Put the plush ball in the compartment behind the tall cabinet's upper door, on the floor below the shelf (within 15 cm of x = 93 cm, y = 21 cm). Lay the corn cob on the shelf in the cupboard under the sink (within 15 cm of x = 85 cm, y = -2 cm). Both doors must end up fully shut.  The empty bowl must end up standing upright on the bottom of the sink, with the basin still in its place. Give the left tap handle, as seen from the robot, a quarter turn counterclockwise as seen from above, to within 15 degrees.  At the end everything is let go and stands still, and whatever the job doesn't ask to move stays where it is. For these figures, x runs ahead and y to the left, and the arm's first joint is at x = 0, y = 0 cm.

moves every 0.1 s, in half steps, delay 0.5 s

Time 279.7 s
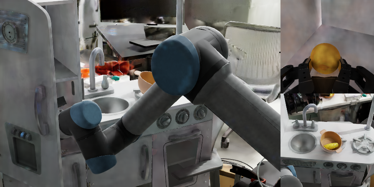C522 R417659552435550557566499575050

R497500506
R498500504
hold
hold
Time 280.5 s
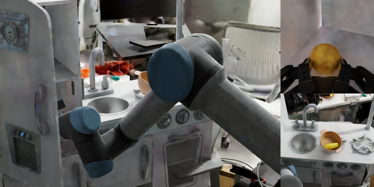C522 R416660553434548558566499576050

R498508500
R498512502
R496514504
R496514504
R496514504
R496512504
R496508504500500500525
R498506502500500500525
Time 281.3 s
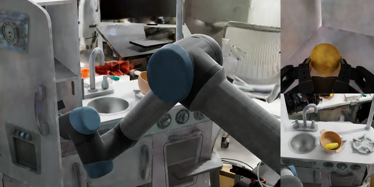C522 R416661554434549557566499576050

R498502502500500500525
R500502502500500500525
R500502500500500500522
R500502500500500500508
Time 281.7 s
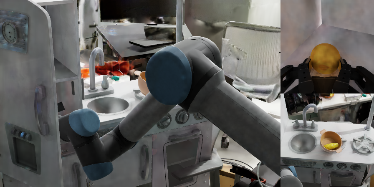C522 R415663554434549557566499576050

hold
hold
hold
hold
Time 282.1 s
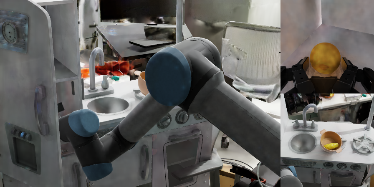C522 R415663554434549557566499576071

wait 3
R504486498500500502510
R507474495500500500510
R507476495500500500510
R507480495500500500510
R506488497
R506494497
R506498497
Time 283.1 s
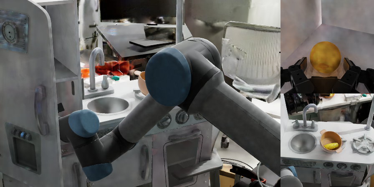C522 R415663554434549557566499576075

R504500496
R504500496
R504500498
hold
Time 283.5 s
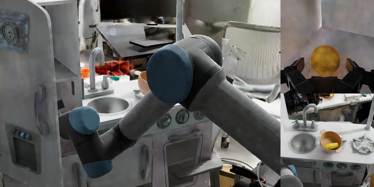C522 R415660554434548558566499576085

hold
hold
hold
hold
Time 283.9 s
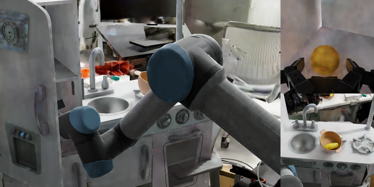C522 R416660554434548558566499576085

R502498496
R516492483
R536484465
R562474442500502500500
R591462416
R621452391
R647444372500504500500
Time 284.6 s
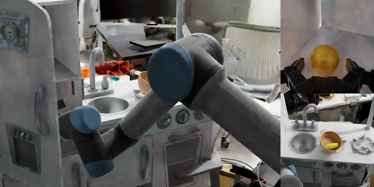C522 R416660553434549557566499576085

R673440354
R694438344
R655452376
R663452373500504500500
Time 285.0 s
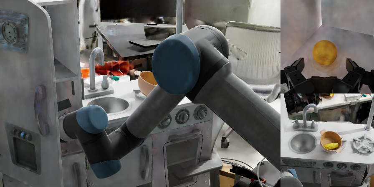C522 R425657546435549558566499575085

R671452374
R684452367
R690452368502504500500
R679458377
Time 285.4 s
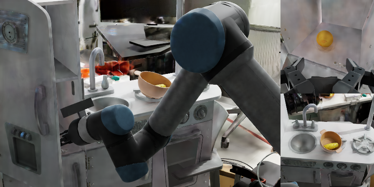C522 R445650530435549559567499574085

R655466395
R618474421
R577484447
R545490470
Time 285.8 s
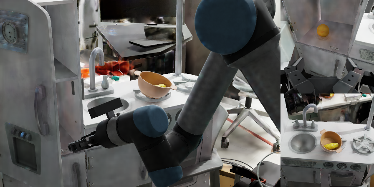C522 R462645517436549559568499574085

R524496484
R511498491
R505500494
R502500496
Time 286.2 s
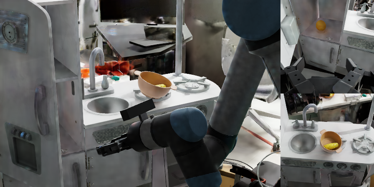C522 R481640504437548560569499573085

hold
hold
hold
R486502499500502500500
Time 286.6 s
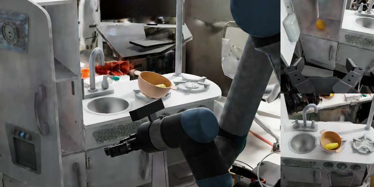C522 R486639502437548561569499573085

R449504491500506500500
R398506474502510502500
R340502446506516505500
R296496408509520507500
R274488367511522511500
R319486382509518509500
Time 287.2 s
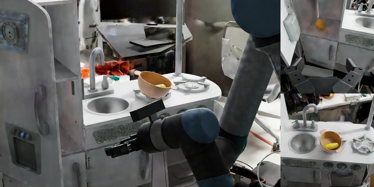C522 R485639501437548561569499572085

R331480359511516511500
R357476355511514511500
R386476372509512511500
R419482404507508509500
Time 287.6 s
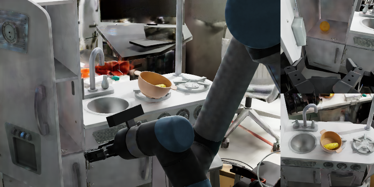C522 R467640494441546566574498567085

R448488439503504506500
R469494467
R481496486
R488498495
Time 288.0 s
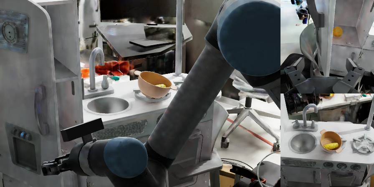C522 R448638477444540572578499562085

R490498499
R492500501
R494500501
hold
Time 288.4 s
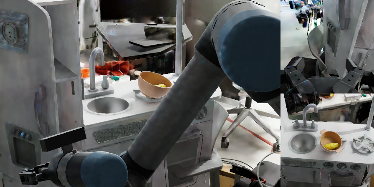C522 R442636470444538574579499561085

hold
hold
hold
R495500510502502500500
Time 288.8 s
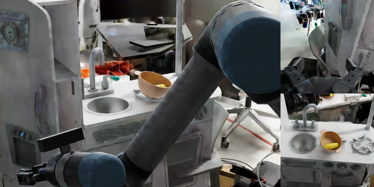C522 R441636470444538574579500561085

R486500519
R477500526504504502500
R473500533
R468498537504504502500
R468498539504504502500
R468498539504506502500
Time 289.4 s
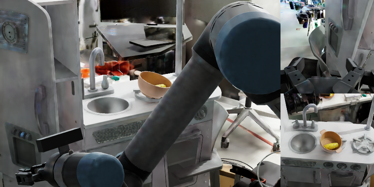C522 R441636470444538574579500561085

R468498537504506502500
R482500538504502502500
R494500542504498502500
R506500545504494502500
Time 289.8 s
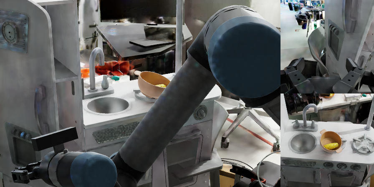C522 R437636474444536575580500560085

R512500545504490502500
R517502548504488502500
R522504546504488502500
R524504547504488502500
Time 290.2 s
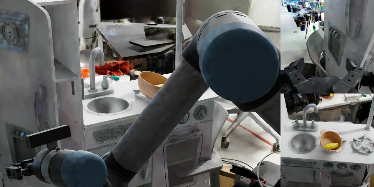C522 R434636477445535576581500558085

R522502540504490502500
R524500539502488500500
R527500537502488500500
R531500537500486500500
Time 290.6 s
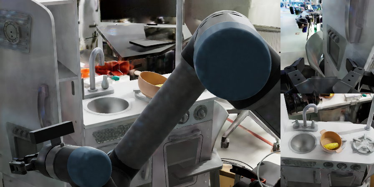C522 R434636483442532574579500562085

R532498539500484500500
R534498540500482500500
R533498535500484500500
R531498535500484498500
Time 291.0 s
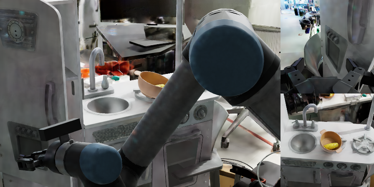C522 R436636488438531572576500565085

R529498537500484498500
R528500539500484498500
R528500541500482500500
R528500541500482500500
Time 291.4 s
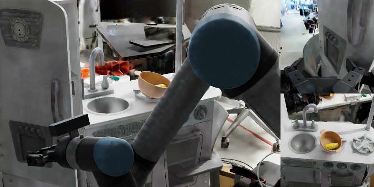C522 R439636493433531568571500570085

R527500537500484500500
R524498539500484500500
R524498539500484500500
R522498540500482500500
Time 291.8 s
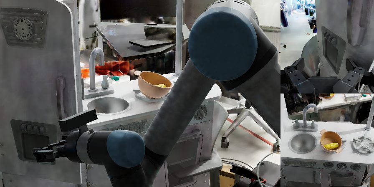C522 R442636498429531563566500575085

R522498542500482500500
R522500544500482498500
R520500538500484498500
R518500540500484498500
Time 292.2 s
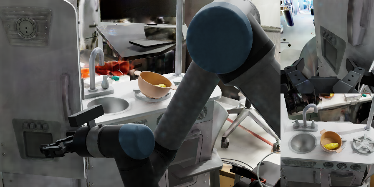C522 R444636503424531558561500579085

R516500540500484500500
R516498542500484500500
R514498544500482500500
R514498544500482500500
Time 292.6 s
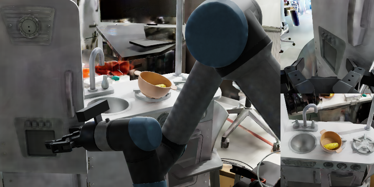C522 R446636508420531552555500584085

R512500539500484500500
R512500539500484500500
R510500539500484498500
R508500543500482498500
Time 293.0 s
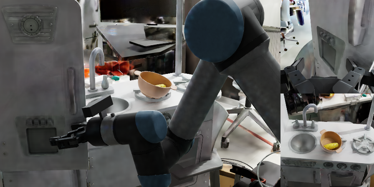C522 R447636513417531547549500587085

R506500545500482498500
R503498547500482500500
R502498540500484500500
R498498542500484500500
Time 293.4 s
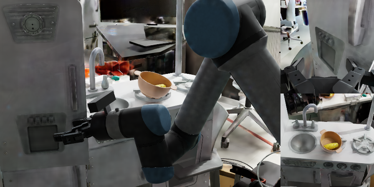C522 R448636518414531541543500590085

R496498542500484500500
R494498546500484500500
R493500548500484500500
R493500548500484500500
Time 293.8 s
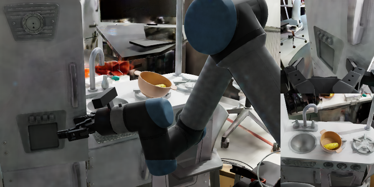C522 R448636523411531534536500593085

R492500543500486500500
R492500539500488500500
R493500527500492500500
R496500520
